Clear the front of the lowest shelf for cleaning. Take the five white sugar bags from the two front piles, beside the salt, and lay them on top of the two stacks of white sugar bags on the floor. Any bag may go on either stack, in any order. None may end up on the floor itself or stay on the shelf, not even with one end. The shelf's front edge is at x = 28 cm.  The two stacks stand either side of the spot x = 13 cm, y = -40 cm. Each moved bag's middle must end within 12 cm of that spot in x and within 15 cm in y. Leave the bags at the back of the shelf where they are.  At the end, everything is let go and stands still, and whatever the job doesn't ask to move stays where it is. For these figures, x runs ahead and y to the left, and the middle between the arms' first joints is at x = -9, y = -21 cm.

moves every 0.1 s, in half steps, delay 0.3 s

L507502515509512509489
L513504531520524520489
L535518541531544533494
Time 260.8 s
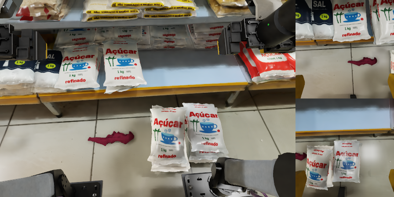C557 R558573337497589546600500505093 L424570329498586550600501503093

L552518547544560546500
L566520548553568555500
L570520552559570559500
L571520558561570562500
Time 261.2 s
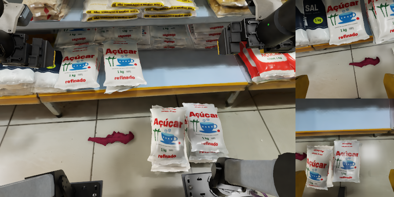C557 R558573337497589546600500505093 L428577331500585553599507489083

L571518562563566562500
L573512565569564564500
L575508563573562565500
L577502561577558563500
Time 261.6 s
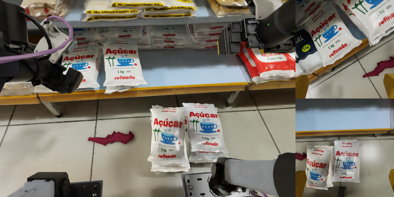C557 R558573337497589546600500505093 L443592335506573568580538453083

L581494561581554561500
L581492555579550559500
L582494553577546555500
L569506558565534542500
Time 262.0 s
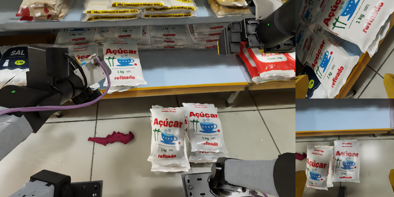C557 R558573337497589546600500505093 L455604339512561578549565442083

L557512561554524529500
L540510570541514516500
L532508573532506505500
L522508566522502500500
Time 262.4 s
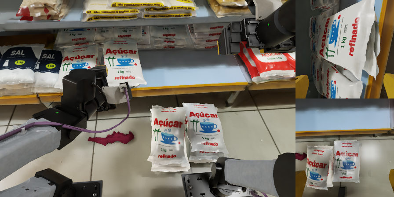C557 R558573337497589546600500505093 L467617344521548585513585449083

L515510560516500499500
L514482549518500498500
L512460541521500494500
L508458529517500493500
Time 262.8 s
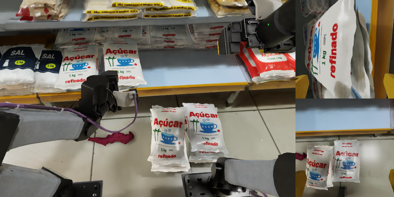C557 R558573337497589546600500505093 L471629350521547585503587451083

L506460525514500495500
L504464524514500495500
L504464524514500495500
L504470520512500497500
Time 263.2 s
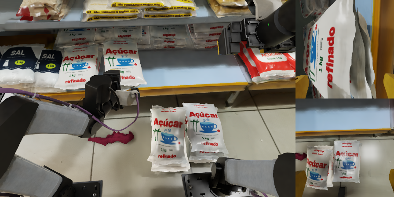C557 R558573337497589546600500505093 L472630353522546586503588453083

L503482512506500499500
L502494504
hold
L500504498
